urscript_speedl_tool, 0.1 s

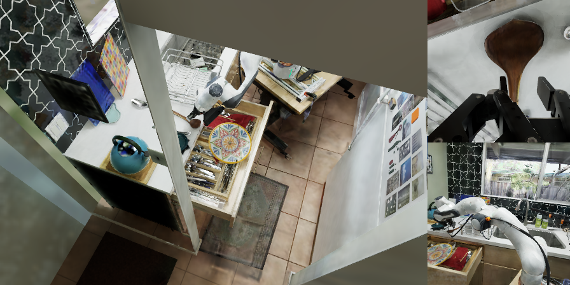R -141 1397 1005, -42 89 18, -61 -13 -78, 41. Camera 1693, -1 86 51, 100 1 0

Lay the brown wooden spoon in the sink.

speedl(in_tool([0.000, 0.000, 0.000, 0.00, 0.00, 0.00]), a=5)
rq_move(139)
